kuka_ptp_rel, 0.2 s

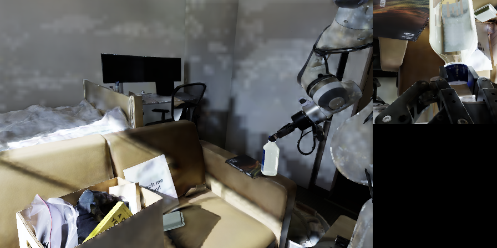R joints -45 17 -11 -125 68 127 -121, 436 -393 141, 66 28 -70, -32 95 8, 30. Camera 16 427 445, 76 -59 -28, -61 -79 2

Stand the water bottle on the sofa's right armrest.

PTP_REL {A1 -1.72, A2 2.94, A3 -0.51, A4 3.19, A5 0.12, A6 -2.06, A7 -0.30}
GRIP(0.3)
